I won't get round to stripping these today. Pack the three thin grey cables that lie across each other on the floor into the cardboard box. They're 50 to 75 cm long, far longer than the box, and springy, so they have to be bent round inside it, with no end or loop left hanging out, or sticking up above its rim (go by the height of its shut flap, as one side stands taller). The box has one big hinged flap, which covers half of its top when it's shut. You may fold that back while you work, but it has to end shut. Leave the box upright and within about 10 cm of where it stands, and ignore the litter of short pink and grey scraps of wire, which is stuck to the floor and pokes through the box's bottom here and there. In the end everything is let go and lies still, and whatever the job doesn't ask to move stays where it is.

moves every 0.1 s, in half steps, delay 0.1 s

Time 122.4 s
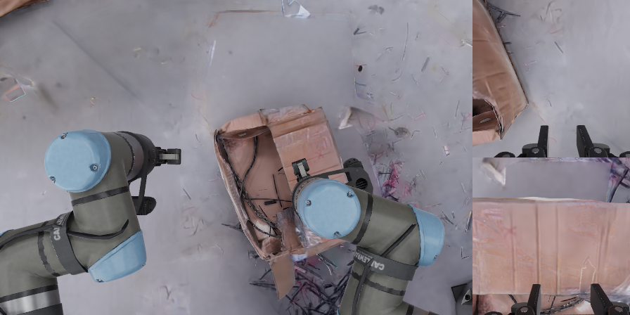C585 R522718238501600500532499405052 L447706255505600502400505502029

R595420535502506502500
R607426537500508500500
R609430537500508500500
R598434533500508500500
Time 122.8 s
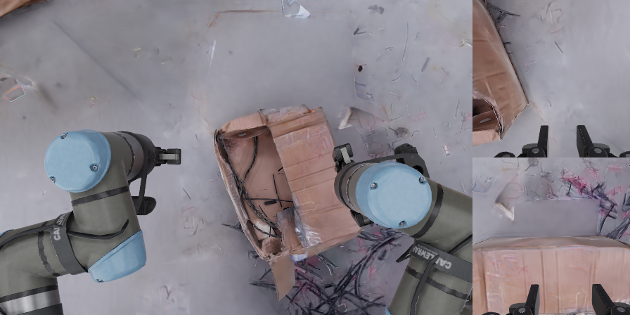C585 R540705244501600500528499404052 L447706255505600502400505502029

R586440531
R559456522
R542468516500502500500
R517484507
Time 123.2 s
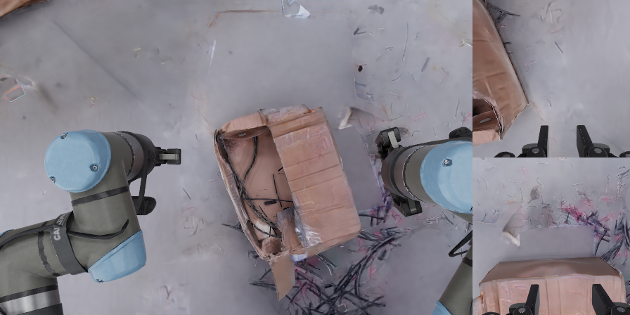C585 R553697248501600500526500403052 L447706255505600502400505502029

R507490503
R500496500
R500496500
hold
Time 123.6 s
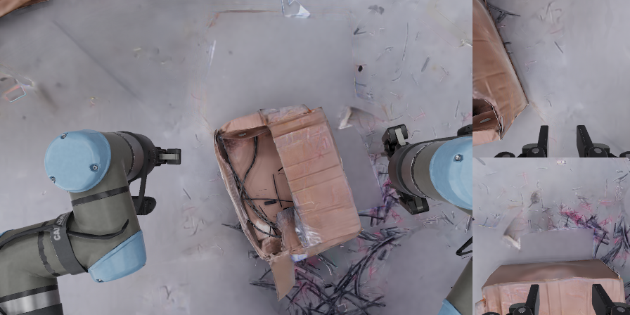C585 R554696249501600500525500403052 L447706255505600502400505502029

hold
hold
hold
hold
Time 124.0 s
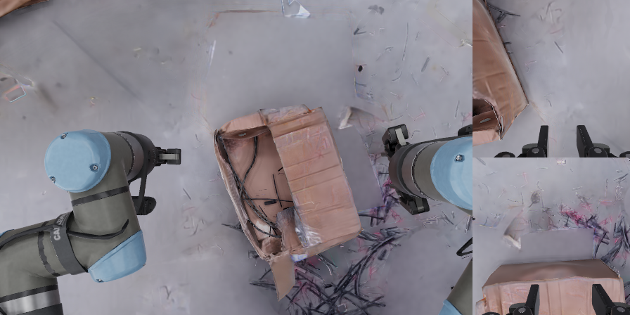C585 R554696249501600500525500403052 L447706255505600502400505502029

hold
hold
hold
hold
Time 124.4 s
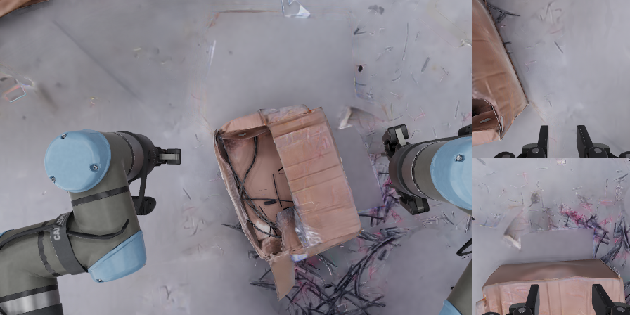C585 R554696249501600500525500403052 L447706255505600502400505502029

hold
hold
hold
hold
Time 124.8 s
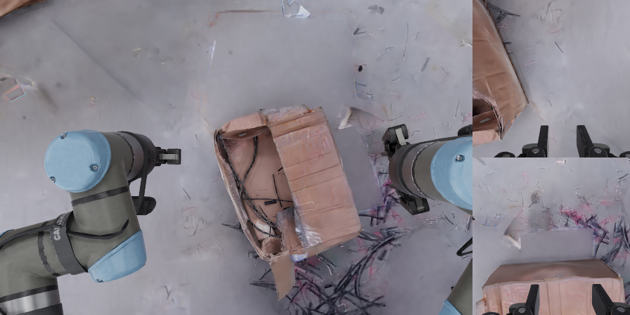C585 R554696249501600500525500403052 L447706255505600502400505502029

done
